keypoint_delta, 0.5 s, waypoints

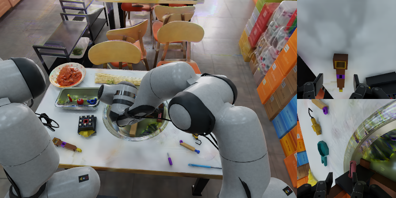R 40 875 614, 71 69 15, -70 70 10, 41. L -503 879 477, 47 86 -17, 33 0 94, 62. Camera 952, 0 78 63, 100 0 0

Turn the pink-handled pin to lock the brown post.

R523554503502497505496503507 L500500500501500505499500496
